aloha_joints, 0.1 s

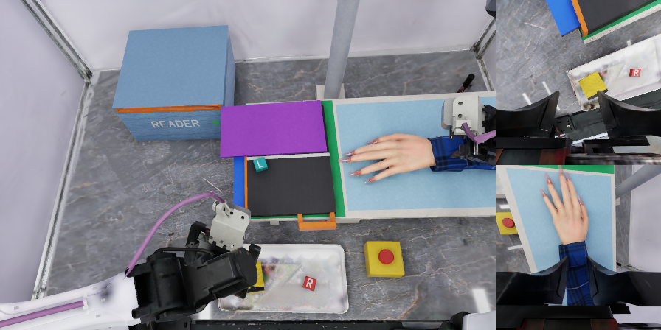R joints -14 95 93 -79 -40 -101, 344 -302 215, 27 59 -76, 96 -8 29, 36. L joints -69 61 42 -48 -30 -43, 135 127 105, 58 -15 -80, -33 -94 -6, 80. Camera -4 4 835, 43 11 -89, 6 -99 -10
[-1.209, 1.057, 0.738, -0.835, -0.524, -0.744, 0.98, -0.242, 1.657, 1.630, -1.383, -0.696, -1.766, 0.45]

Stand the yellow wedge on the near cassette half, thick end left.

[-1.337, 1.281, 0.850, -1.007, -0.572, -1.378, 1.00, -0.244, 1.657, 1.634, -1.413, -0.773, -1.838, 0.46]
